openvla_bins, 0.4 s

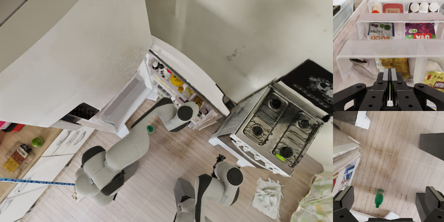R 281 319 1121, 0 15 99, -36 92 -14, 85. L 173 -23 1190, 27 -10 96, -73 -67 14, 1. Camera 1475, 0 -18 -98

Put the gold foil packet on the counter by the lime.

128 128 128 128 128 128 255 128 128 128 128 128 128 0
